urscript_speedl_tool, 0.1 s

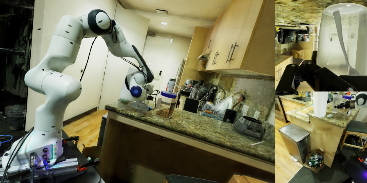R 116 262 1149, 26 27 93, -97 2 26, 88. Camera 341, 4 19 98, 98 -22 0

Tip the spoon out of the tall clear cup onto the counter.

speedl(in_tool([-0.004, -0.001, -0.004, 0.00, 0.00, 0.00]), a=5)
rq_move(0)
